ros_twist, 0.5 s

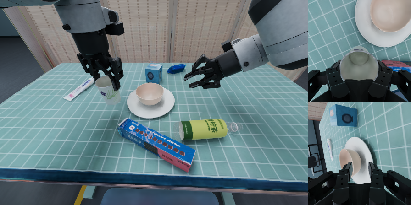R 522 -117 105, 18 77 -62, -13 -60 -79, 32. L 429 168 145, 2 -2 -100, -36 -93 1, 64. Camera 110 -11 362, 74 7 -67, 7 -100 -2

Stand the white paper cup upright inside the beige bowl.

right_twist: {linear: {x: 0.000, y: 0.000, z: 0.000}, angular: {x: 0.00, y: 0.00, z: 0.00}}
right_gripper: {position: 0.032}
left_twist: {linear: {x: 0.056, y: -0.091, z: 0.023}, angular: {x: 0.00, y: 0.00, z: 0.00}}
left_gripper: {position: 0.064}
